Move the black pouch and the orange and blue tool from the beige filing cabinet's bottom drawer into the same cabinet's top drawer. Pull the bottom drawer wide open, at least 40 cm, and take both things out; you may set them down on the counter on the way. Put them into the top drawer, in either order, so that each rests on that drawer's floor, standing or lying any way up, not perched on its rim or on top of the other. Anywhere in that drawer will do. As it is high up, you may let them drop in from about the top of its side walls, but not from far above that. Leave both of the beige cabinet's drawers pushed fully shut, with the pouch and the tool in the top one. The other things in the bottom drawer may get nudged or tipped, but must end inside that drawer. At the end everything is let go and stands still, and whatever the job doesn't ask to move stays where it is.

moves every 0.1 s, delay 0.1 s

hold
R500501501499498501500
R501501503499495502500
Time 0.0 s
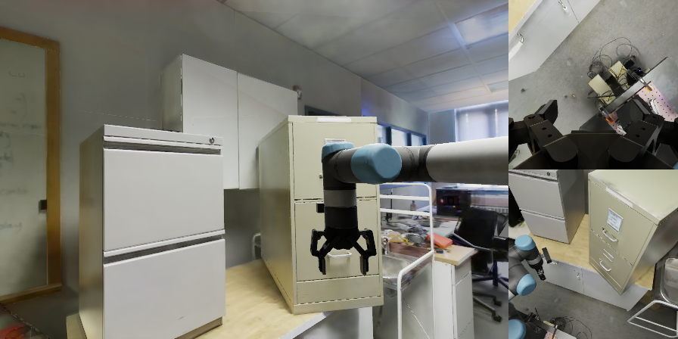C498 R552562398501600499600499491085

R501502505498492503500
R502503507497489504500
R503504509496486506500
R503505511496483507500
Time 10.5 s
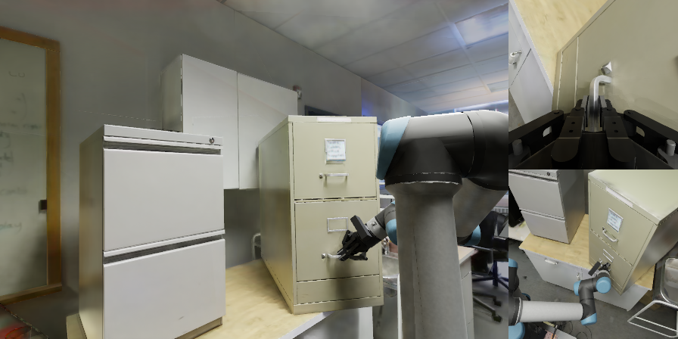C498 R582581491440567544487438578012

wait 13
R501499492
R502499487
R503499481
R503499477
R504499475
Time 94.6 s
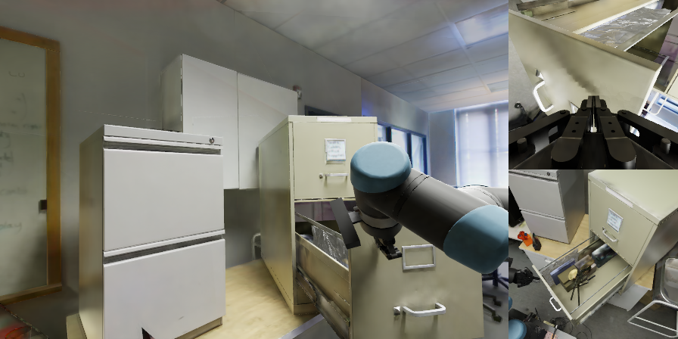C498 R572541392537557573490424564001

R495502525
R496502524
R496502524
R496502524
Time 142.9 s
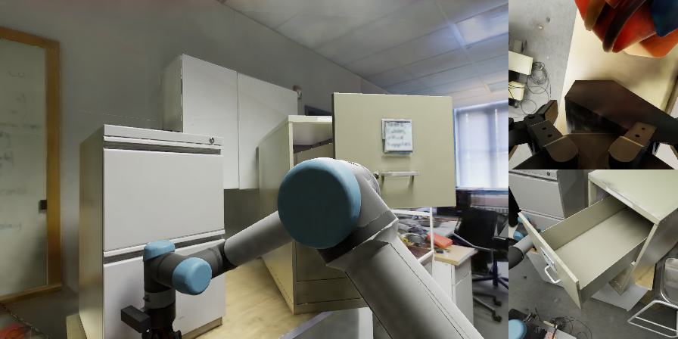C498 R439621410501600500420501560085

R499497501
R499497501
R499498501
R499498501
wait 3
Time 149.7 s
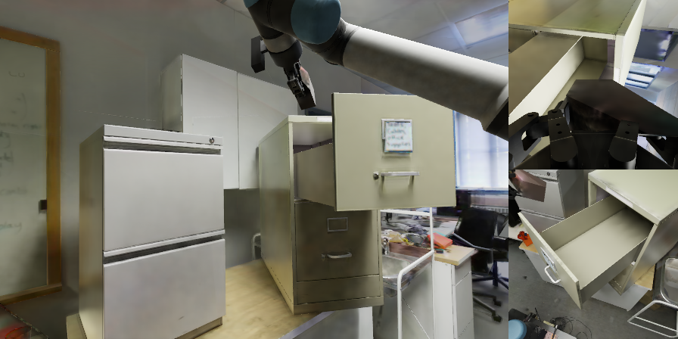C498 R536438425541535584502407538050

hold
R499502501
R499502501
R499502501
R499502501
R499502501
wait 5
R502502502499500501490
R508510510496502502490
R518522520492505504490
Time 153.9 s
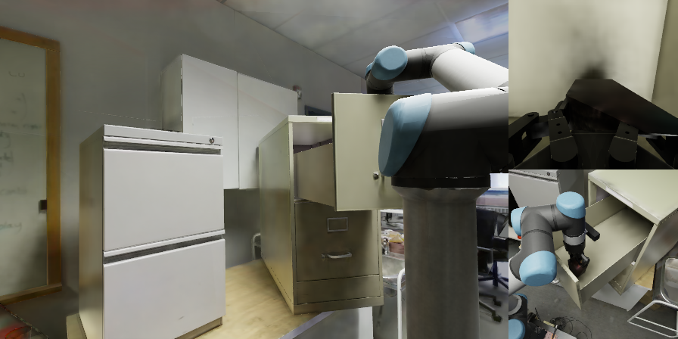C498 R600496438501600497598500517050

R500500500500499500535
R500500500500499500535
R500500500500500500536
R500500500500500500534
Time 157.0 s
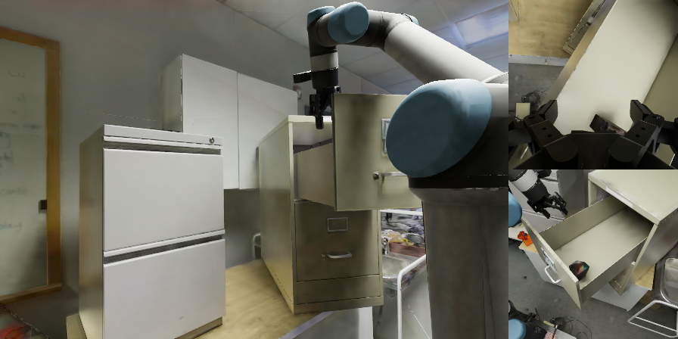C498 R558463441515591539569462561085

R497497500
hold
hold
hold
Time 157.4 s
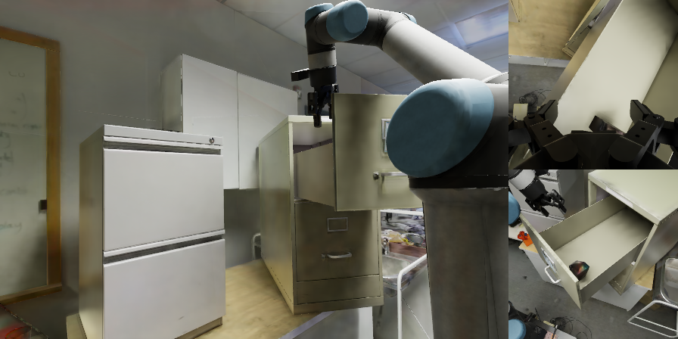C498 R557463441515590541569461561085

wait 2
R496502499500498500500
R485507495499492497500
R468514489499483493500
R448523480499472487500
R429532468499462482500
R414541455500452478500
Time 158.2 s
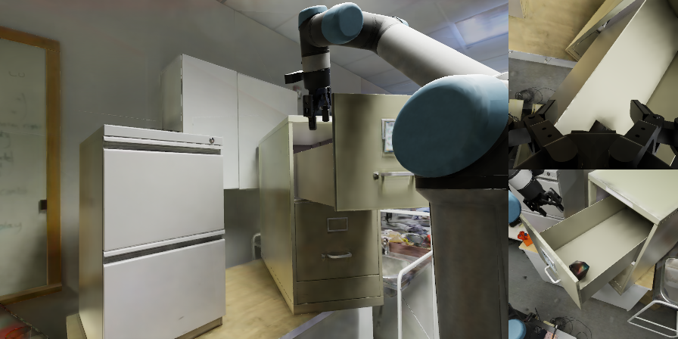C498 R548466438515589542555457571085

R403549440501445474500
R423539449501456479500
R422544437502453477500
R423548426504450476500
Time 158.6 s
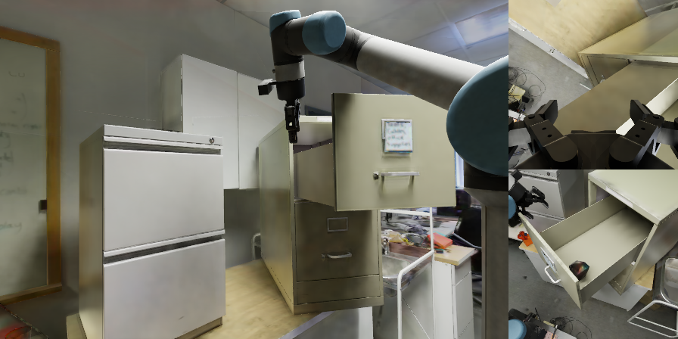C498 R527477427513587548514450586085

R421554413505446474500
R440544428505456479500
R445546422506456479500
R453545421506458480500
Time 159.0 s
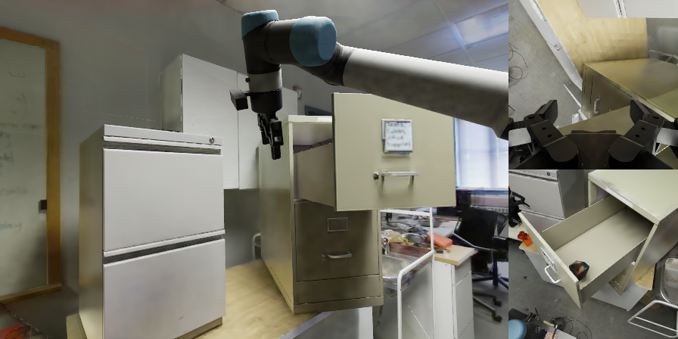C498 R509488409508582556469449580085

R458545420507459480500
R466541426507463482500
R476532441506472486500
R486521460504481491500
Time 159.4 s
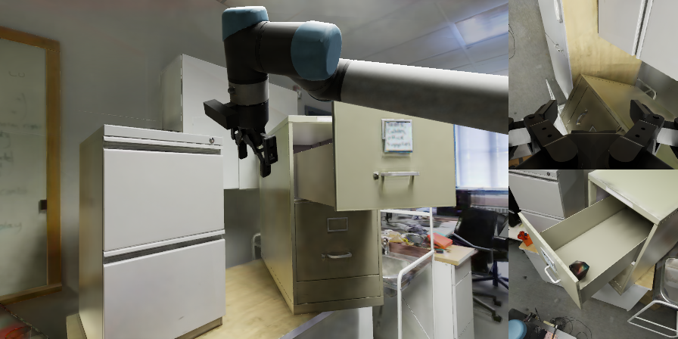C498 R499499391502578562438452562085

R494512476502489495500
R498506487501494497500
R500503493500497498500
R501502496
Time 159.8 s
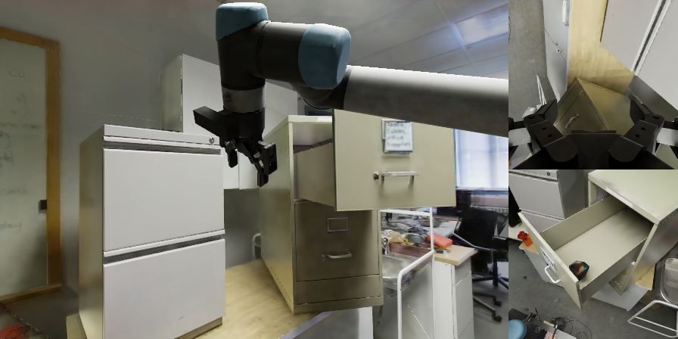C498 R497501385499577564431454555085

R502501498
R502501499
R502501499
hold
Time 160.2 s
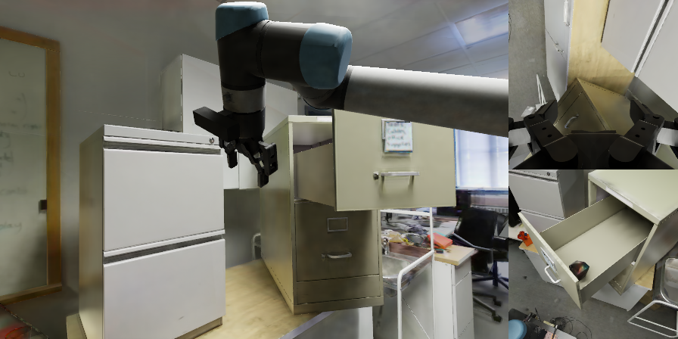C498 R497502385499577563430454555085

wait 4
R492504503500499500500
R473516508497495498500
R444535516493490496500
R412560525488483493500
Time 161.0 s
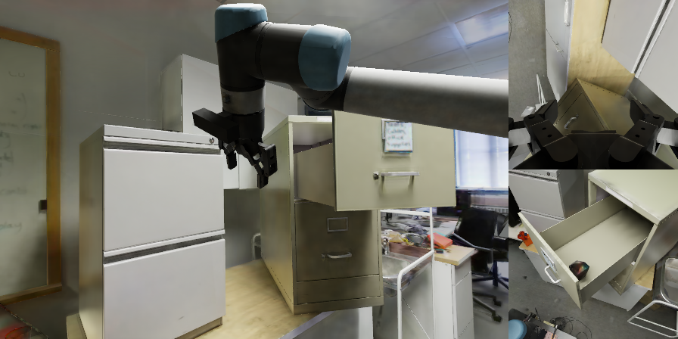C498 R494504385499578562428456554085

R382586535484476490500
R400574530487479492500
R386595535485475492500
R416573526489481494500
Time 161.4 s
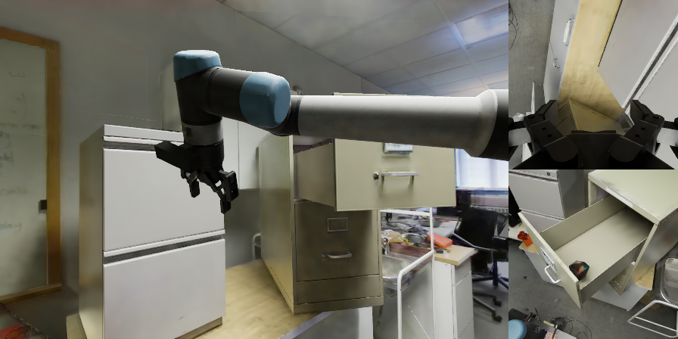C498 R470522392495585552417468545085

R401596531487476494500
R425575524490482496500
R410601529488476496500
R431579522490482497500
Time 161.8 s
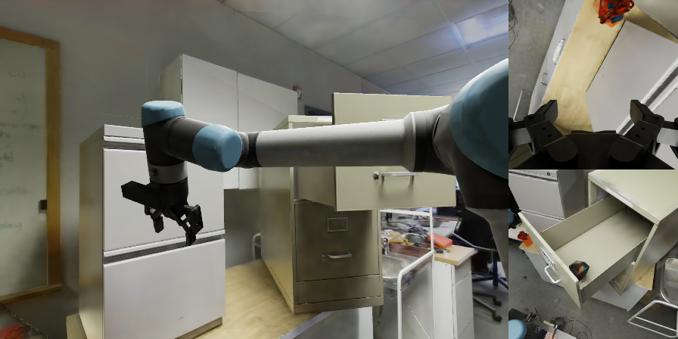C498 R449542398491590542408476532085

R419603526488477497500
R439580520491482498500
R432599522490479498500
R433607521490478499500
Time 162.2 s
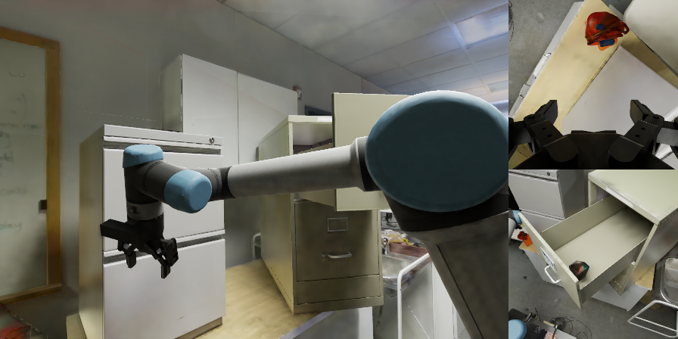C498 R432563403487594532404480518085

R447587517492482500500
R452585516492483500500
R464567512494487501500
R475547510496491501500
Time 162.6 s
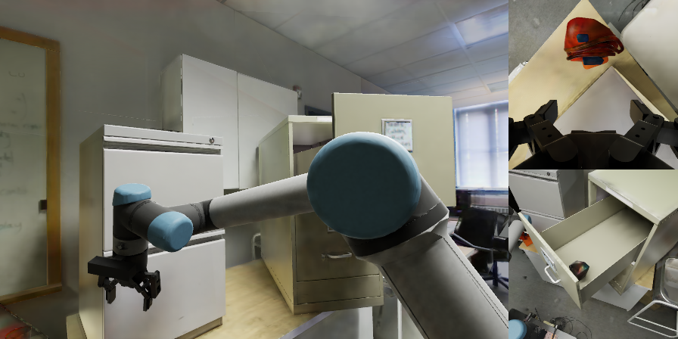C498 R419585406483596523402482504085

R484530507498494501500
R491517505499497500500
R495509504
R497505504
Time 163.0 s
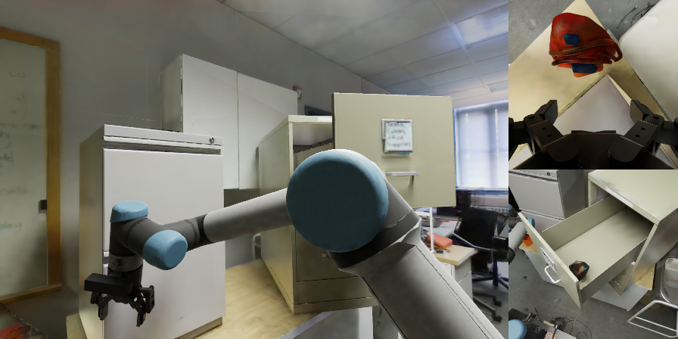C498 R415592407481596520402481499085

R498503503
R499503503
R500502502
hold
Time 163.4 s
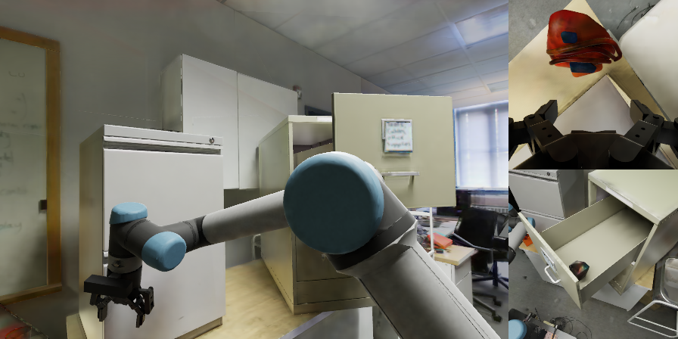C498 R415592408482596520402481499085

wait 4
R498515498496499497500
R497549493488496490500
R497581487480493483500
R498589485478493481500
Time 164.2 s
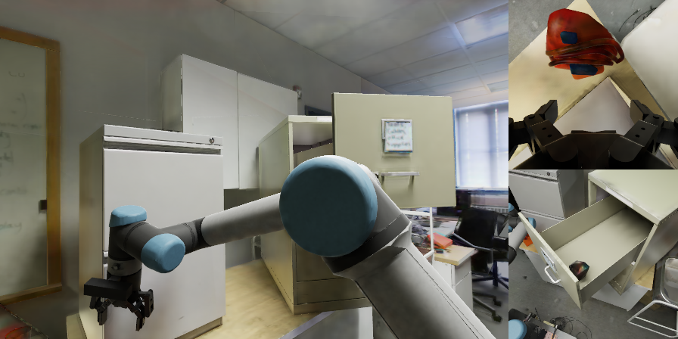C498 R414599407486598515401486498085

R500572487483494484500
R501548491488496489500
R501527495494498494500
R501513497497499497500
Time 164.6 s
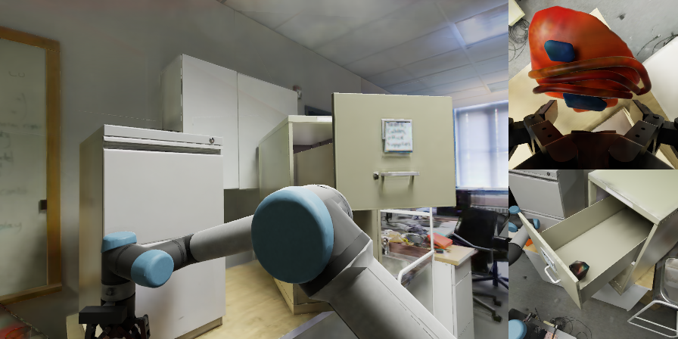C498 R414615404498600501400498495085

R500506499
R500503499
hold
hold
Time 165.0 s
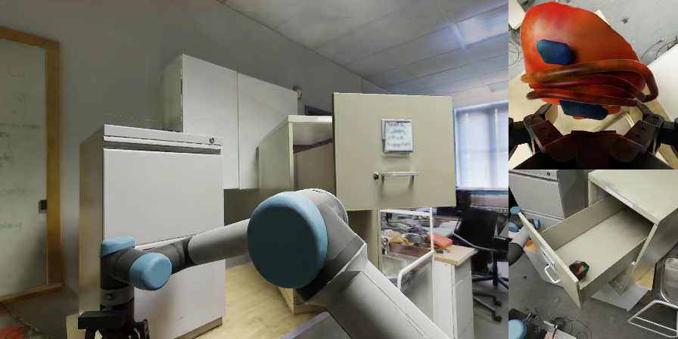C498 R414617404499600500400499494085

hold
hold
hold
R500499500500500500460
R500499500500500500460
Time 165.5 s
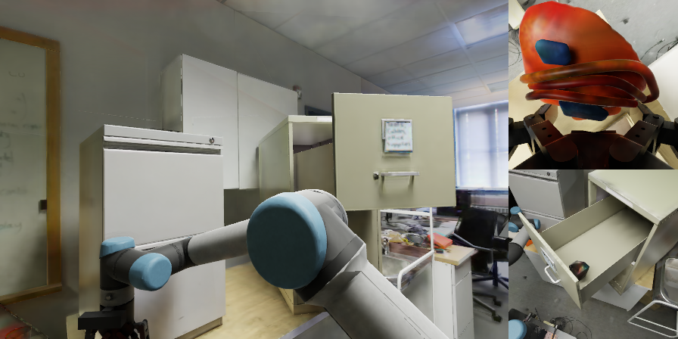C498 R414617404499600499400499494085

R500499500500500500460
hold
R500499500500500500460
R500499500500500500460
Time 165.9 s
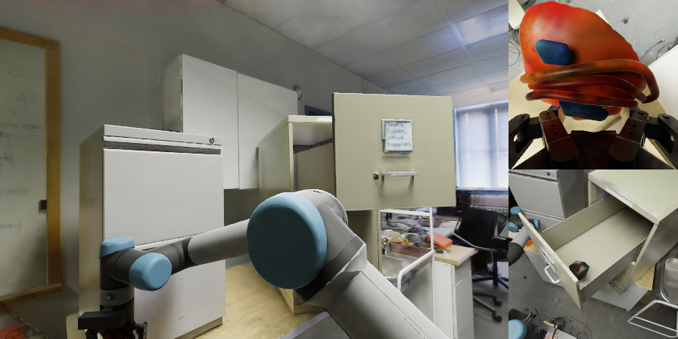C498 R414617404499600499400499494055

R500499500500500500460
R500499500500500500460
R500499500500500500460
hold
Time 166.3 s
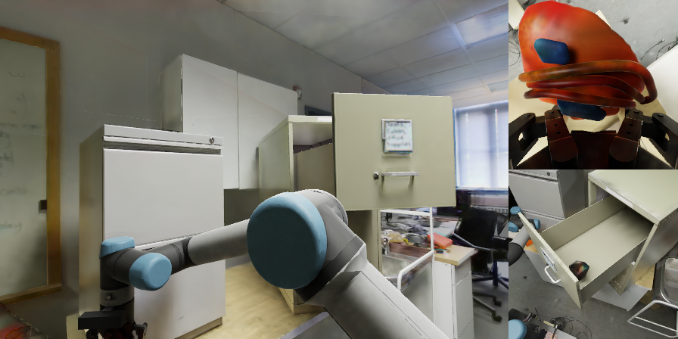C498 R414617404499600499400499494055

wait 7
R502491499501501500490
R507466495504504500490
R518429489508509499490
R532387480513514499490
R530399481511512499490
R546371472514516500490
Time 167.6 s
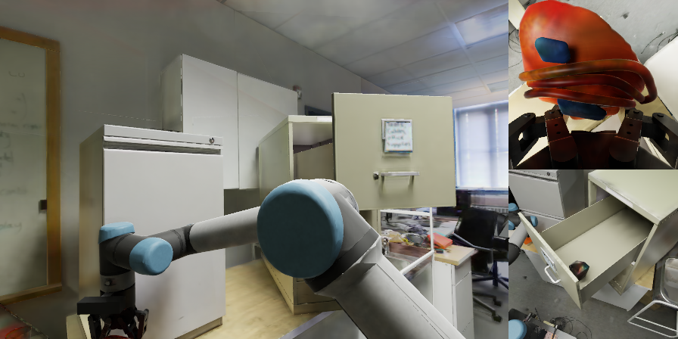C498 R418599402500600506400500502055

R537401477511512500490
R556374469515517502490
R546403475512513502490
R567375466516517503490
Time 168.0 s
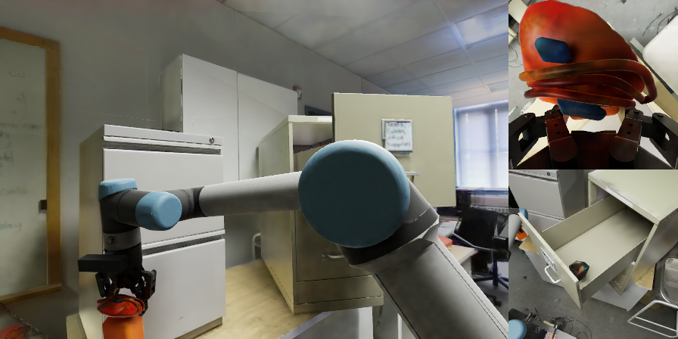C498 R429572396501599517401499514055

R554404472512513502490
R577381464516517504490
R561409471512513503490
R582391464515517506490
